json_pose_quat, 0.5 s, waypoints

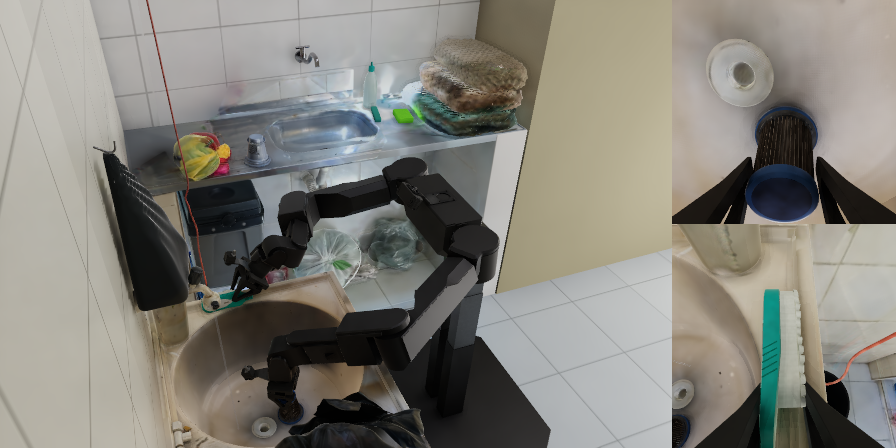R 716 5 32, 71 3 -71, 4 -100 0, 27. L 645 235 -156, -2 1 -100, -43 -90 0, 50. Base. Camera 852 1244 1097, -27 -78 -56, -95 32 0
{"right": {"position": [0.716, 0.005, 0.032], "rotation": [0.008, -0.924, -0.018, -0.383], "gripper": 0.027}, "left": {"position": [0.645, 0.235, -0.156], "rotation": [0.005, -0.976, 0.219, 0.013], "gripper": 0.050}, "base": [0.000, 0.000, 0.000]}

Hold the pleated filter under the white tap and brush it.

{"right": {"position": [0.717, 0.003, 0.032], "rotation": [0.011, -0.923, -0.019, -0.383], "gripper": 0.100}, "left": {"position": [0.643, 0.236, -0.159], "rotation": [0.004, -0.975, 0.220, 0.013], "gripper": 0.100}}
